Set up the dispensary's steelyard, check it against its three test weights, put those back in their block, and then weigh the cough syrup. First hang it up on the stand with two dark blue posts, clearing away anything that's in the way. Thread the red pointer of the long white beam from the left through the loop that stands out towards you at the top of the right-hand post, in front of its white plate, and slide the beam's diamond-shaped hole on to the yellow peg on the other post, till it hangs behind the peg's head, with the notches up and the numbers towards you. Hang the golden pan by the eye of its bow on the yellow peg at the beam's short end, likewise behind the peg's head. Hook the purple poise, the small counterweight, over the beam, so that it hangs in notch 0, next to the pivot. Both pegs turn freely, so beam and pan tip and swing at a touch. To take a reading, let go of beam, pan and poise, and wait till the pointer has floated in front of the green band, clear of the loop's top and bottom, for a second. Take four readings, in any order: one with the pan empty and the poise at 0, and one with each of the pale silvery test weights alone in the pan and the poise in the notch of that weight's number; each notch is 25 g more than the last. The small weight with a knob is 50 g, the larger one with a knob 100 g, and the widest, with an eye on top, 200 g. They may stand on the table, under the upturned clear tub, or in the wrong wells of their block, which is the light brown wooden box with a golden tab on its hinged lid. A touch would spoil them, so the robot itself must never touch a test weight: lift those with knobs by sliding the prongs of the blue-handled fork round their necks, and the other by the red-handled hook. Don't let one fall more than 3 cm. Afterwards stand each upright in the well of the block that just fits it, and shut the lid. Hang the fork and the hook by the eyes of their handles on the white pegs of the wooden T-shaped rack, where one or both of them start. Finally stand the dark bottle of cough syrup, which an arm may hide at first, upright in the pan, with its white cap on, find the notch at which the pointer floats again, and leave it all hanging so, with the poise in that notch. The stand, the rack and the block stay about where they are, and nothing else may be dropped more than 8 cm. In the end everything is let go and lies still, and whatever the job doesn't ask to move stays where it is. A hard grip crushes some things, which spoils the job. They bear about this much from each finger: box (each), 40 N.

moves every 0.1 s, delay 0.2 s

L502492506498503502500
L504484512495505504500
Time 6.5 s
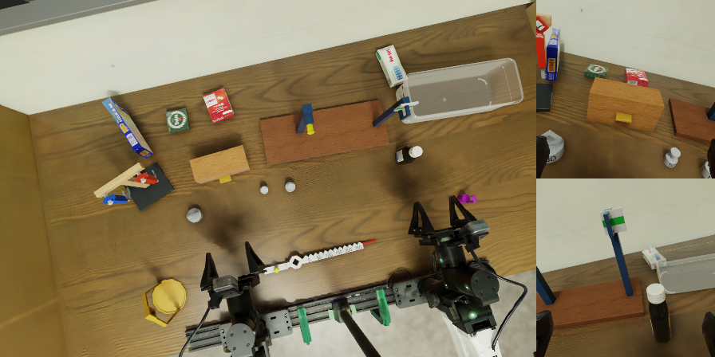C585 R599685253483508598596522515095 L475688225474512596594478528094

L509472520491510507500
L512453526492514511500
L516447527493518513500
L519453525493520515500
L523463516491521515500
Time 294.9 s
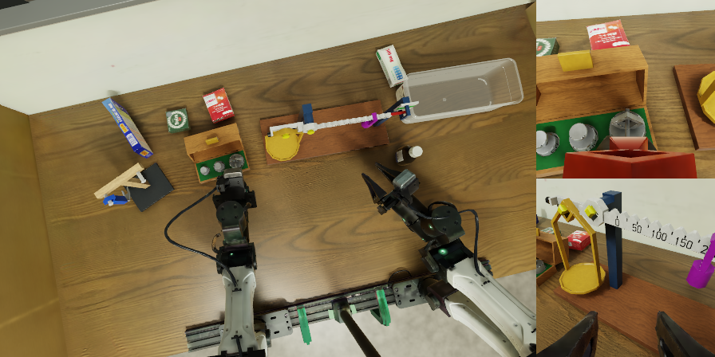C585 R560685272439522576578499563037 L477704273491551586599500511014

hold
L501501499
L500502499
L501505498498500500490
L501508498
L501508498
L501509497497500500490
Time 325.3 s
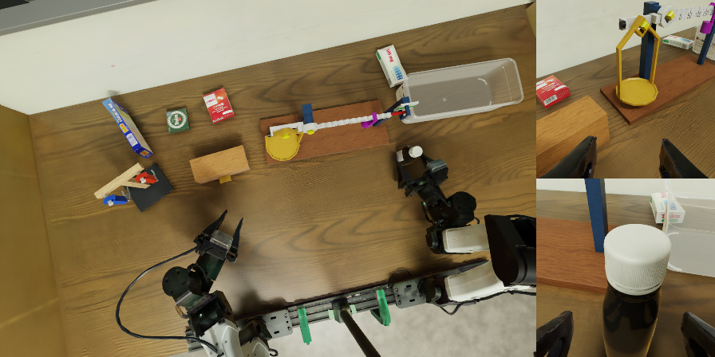C585 R600719285469530590594499533068 L480685245543522588590499456036

R501503503
R502502501
R502501501
hold
hold
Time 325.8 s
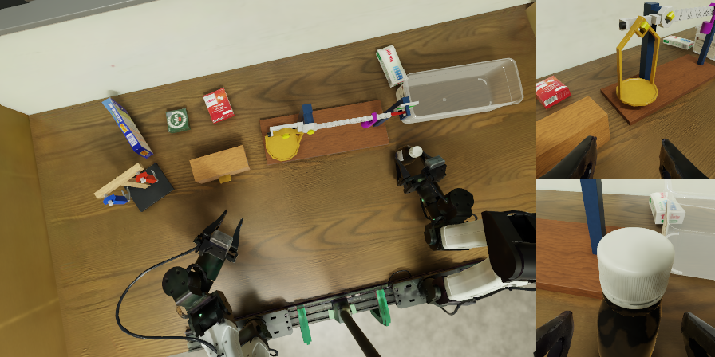C585 R600720287470530590595499532068 L479685245543522588590500456036

hold
hold
hold
R500501499499500500460
R500501499499500500460
R500500500500500500460
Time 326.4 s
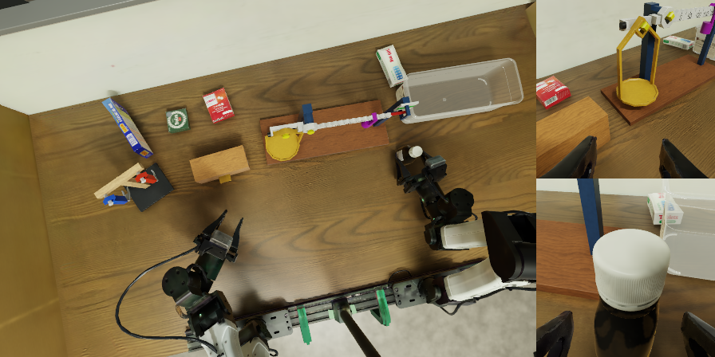C585 R600720287470530591595499532047 L479685245543522588590500456036

R500499500500500500465
R500499500500500500466
R500499500500500500466
hold
hold
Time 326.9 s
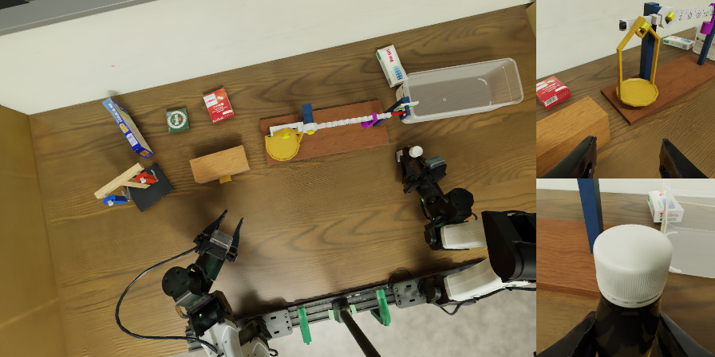C585 R600720287470531590595499532036 L479685245543522588590500456036

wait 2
R500487500
R500475500
R488469497
R476464496506500500490
R465473492505500500490
R464485488503501501490
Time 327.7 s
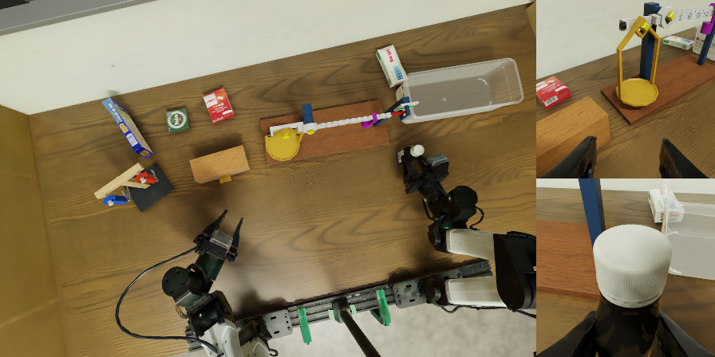C585 R596714286470533589595499532036 L479685245543522588590500456036

R466491488502503501490
R480494492501505501490
R481490493502505501490
R477488493503505501490
R467485491503504501490
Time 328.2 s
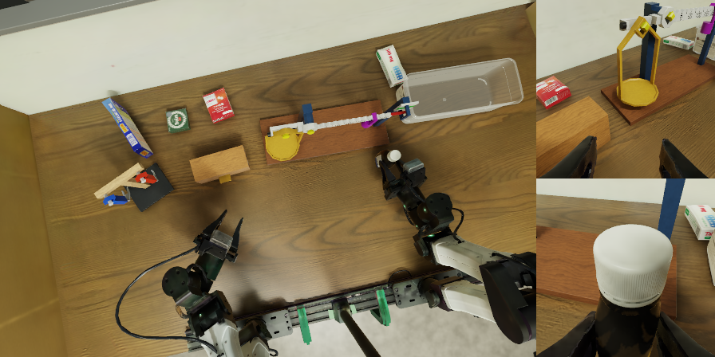C585 R580712282467534588594499535036 L479685245542522588590500457036

R478486495503504501490
R478482499505506503490
R472479501506506504490
R462480498506504504490
R475483502505505503490
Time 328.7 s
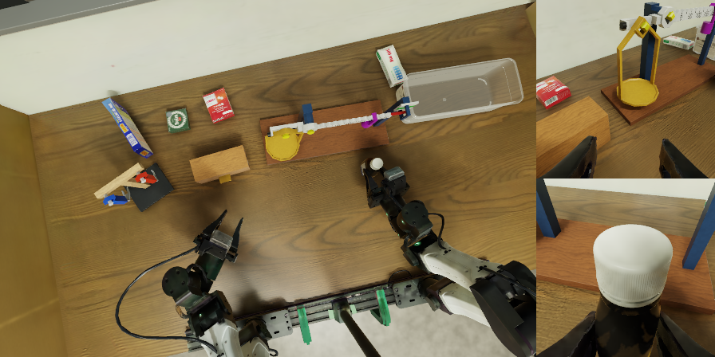C585 R567712276467536587593498536036 L479685245542522588590500457036

R476485502504505503490
R472489499503505502490
R462487496503504502490
R473489499503504503490
R475489500503505503490
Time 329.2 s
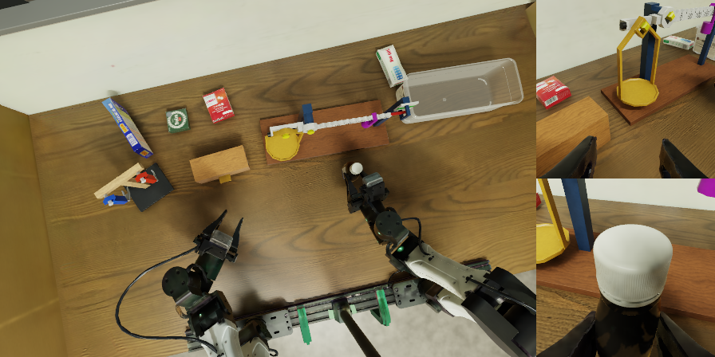C585 R552709272466535587593497537036 L479685245542522588590500457036

R471490499502505502490
R461489495502504502490
R471488498503504504490
R472489499503504504490
R470491498502505503490
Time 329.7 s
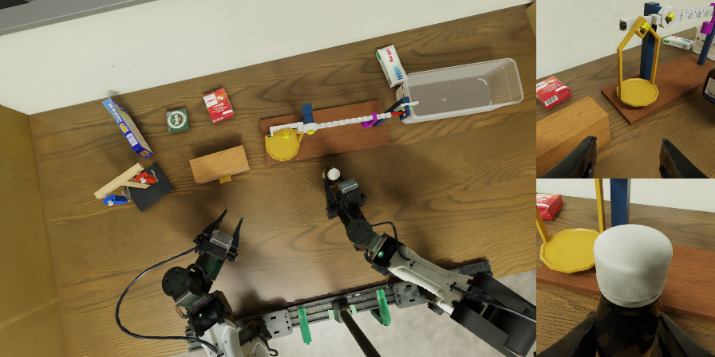C585 R538706269466534588593497537036 L479685245542522588590500457036

R461490495502503503490
R471489497502503504490
R473491502502504503490
R473494505502504502490
R474494504502503503490
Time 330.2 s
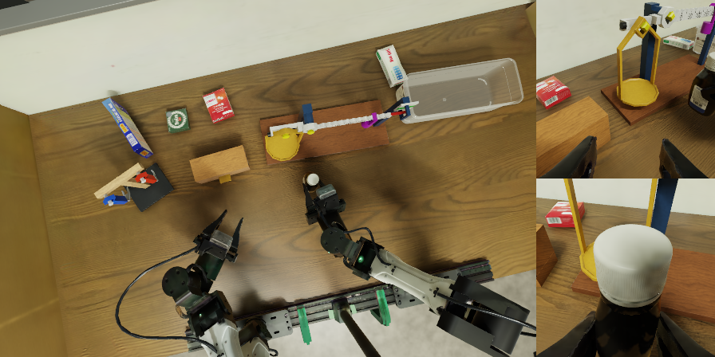C585 R526705266467535588593497536036 L479685245542522588590500457036

R482496510502503503490
R489498516502503503490
R492500519502503502490
R495500518502503502490
R496497519502502502490
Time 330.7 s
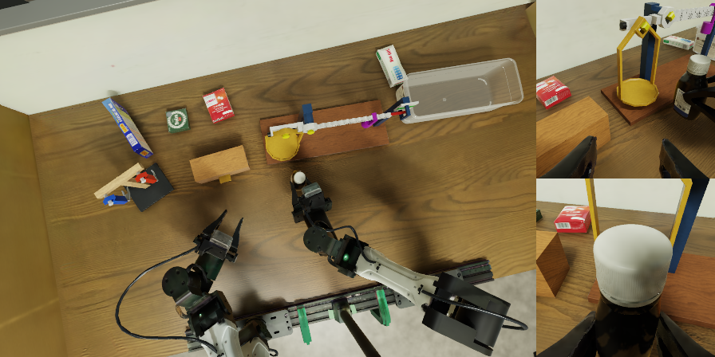C585 R518706268467534588593498536036 L479685245542522588590500457036

R496497518502502502490
R495496516502501502490
R494498516
R494498516
R495498515
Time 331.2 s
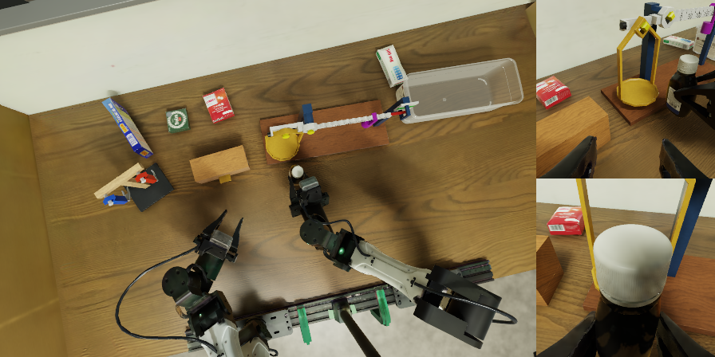C585 R518707271469534589594498534036 L479685245542522588590500457036

R496496513
R497495510
R497495509
R497496509
R497496509
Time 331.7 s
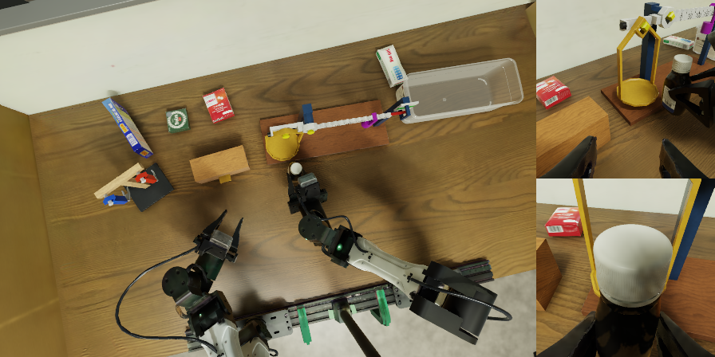C585 R517707273469534589594498534036 L479685245542522588590500457036

R499497507
R499498504
R499499502
hold
hold
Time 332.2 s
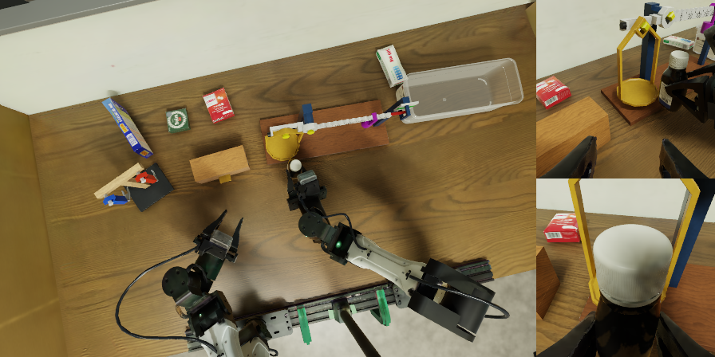C585 R516706275469532589594498534036 L479685245542522588590500457036

hold
R499500505
R497500510
R496500513
R495501513500501500490
R495502512
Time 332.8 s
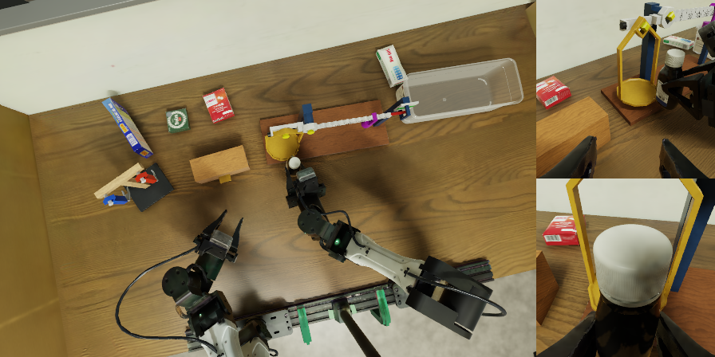C585 R515706278469532590594499533036 L479685245542522588590500457036

R495503512
R497503507
R498503506
R497503506
R497503507
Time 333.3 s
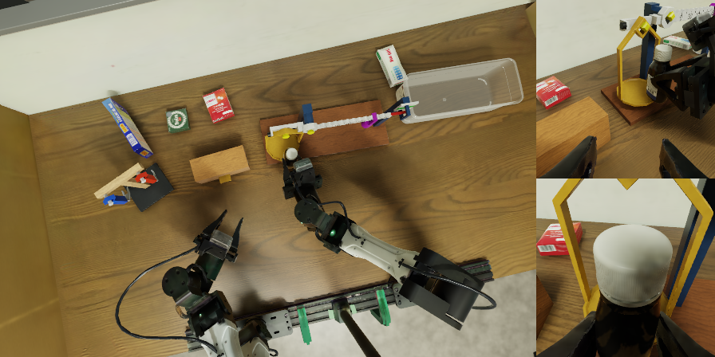C585 R514706283470531590595500532035 L479685245542522588590500457036

R499503505
R498503504498500499490
R497503505
R497503507
R499502505
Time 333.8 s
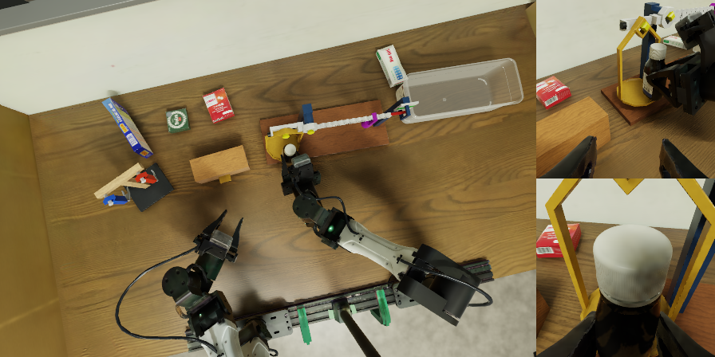C585 R512706286470532590595499532035 L479685245542522588590500457036

R500503502
R500503499
R499503499
R500503499
R500503499
R500502499
